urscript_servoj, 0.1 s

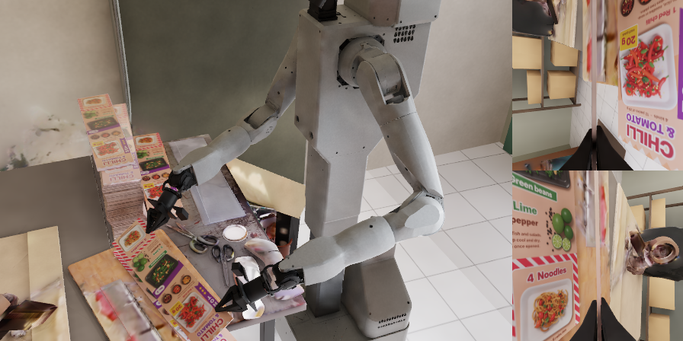R joints -24 -9 36 69 59 8 22, 718 86 110, 67 61 -43, 45 13 89, 3. L joints -11 43 0 -89 -39 -5 15, 595 487 115, 89 -11 -43, -45 -12 -89, 3. Torso joints -147. Base. Head 3 57. Camera 858 1540 1321, -27 -78 -56, -94 33 0
servoj([-0.4203, -0.1568, 0.6359, 1.2109, 1.0299, 0.1402, 0.3784]) # right
rq_move(247) # right
servoj([-0.1884, 0.7418, 0.0040, -1.5487, -0.6809, -0.0884, 0.2591]) # left
rq_move(247) # left
set_torso([-0.147])
set_base([0.000, 0.000, 0.0000])
set_head([0.0472, 0.9922])

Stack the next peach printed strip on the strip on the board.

servoj([-0.4221, -0.1639, 0.6478, 1.2110, 1.0175, 0.1311, 0.3725]) # right
rq_move(255) # right
servoj([-0.1870, 0.7417, 0.0026, -1.5465, -0.6827, -0.0902, 0.2598]) # left
rq_move(255) # left
set_base([0.000, 0.000, -0.0007])
